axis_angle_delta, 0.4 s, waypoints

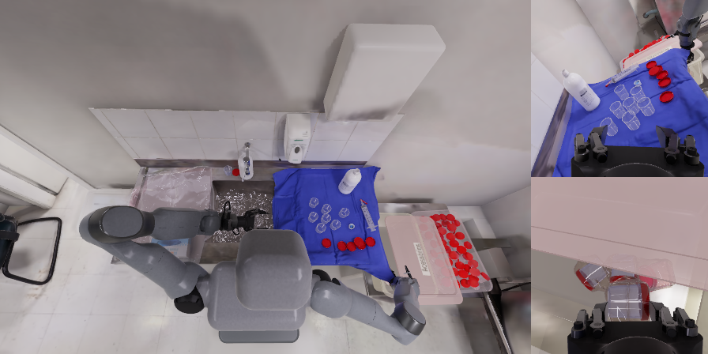R 98 -798 136, 29 -20 -94, -93 -27 -23, 54. L 291 -43 628, 18 -86 -48, -88 7 -46, 68. Camera -20 -11 1637, 47 -2 -88, 0 -100 2

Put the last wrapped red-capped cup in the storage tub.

right position: 0.4 -0.1 -1.8; rotation: 0.74 0.01 -0.68 0.7; gripper: 5.2
left position: 0.0 0.0 0.0; rotation: -0.59 -0.25 0.76 0.1; gripper: 6.9
